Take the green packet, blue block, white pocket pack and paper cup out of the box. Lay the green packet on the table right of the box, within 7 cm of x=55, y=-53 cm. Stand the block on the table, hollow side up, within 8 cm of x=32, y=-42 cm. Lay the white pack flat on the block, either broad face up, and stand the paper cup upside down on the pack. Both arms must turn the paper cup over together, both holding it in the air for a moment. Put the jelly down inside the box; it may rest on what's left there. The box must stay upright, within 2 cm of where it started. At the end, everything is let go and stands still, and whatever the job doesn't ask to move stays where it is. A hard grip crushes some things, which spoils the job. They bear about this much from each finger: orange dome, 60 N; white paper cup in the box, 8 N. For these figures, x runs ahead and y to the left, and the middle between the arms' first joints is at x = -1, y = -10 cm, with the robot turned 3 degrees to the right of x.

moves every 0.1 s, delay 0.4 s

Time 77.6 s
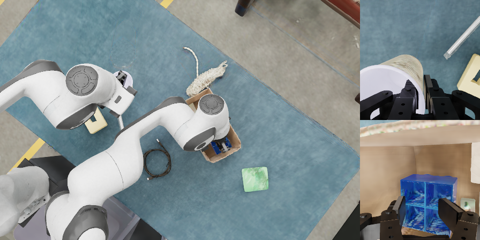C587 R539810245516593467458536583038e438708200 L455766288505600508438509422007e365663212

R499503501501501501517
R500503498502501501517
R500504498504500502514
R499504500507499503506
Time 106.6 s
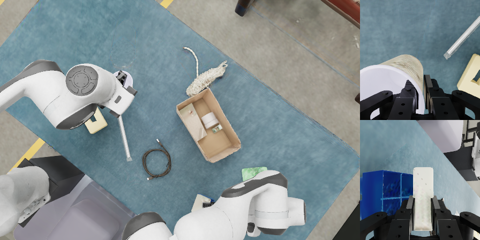C587 R525805190416554498446418520023e490694181 L455766288505600508438509422007e365663212

R518484495
R516481499
R513477503
R511474506e503492490
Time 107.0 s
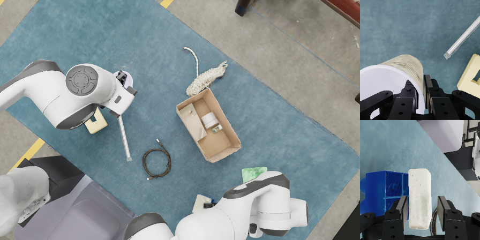C587 R528803190416554498446418520033e490694181 L455766288505600508438509422007e365663212

R506483503e502492491
R502494500
R498504498
R499504500
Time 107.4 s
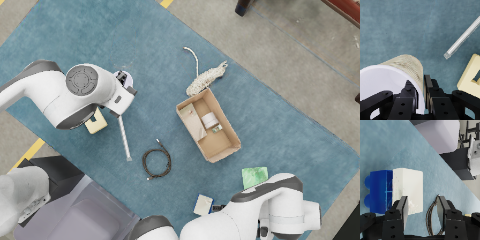C587 R534795190416554498446418520032e493694179 L455766288505600508438509422007e365663212

hold
hold
hold
hold
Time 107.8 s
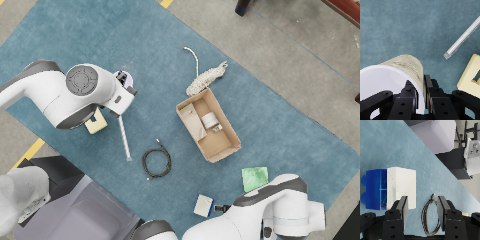C587 R535793190416554498447418520032e493692177 L455766288505600508438509422007e365663212

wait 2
R496493508502504502535 L508498492494500493500
R492486516504507504535 L516496484489500487500
R490481521505510506532 L519495481487501484500
R491482520505509506524 L518496481488501485500
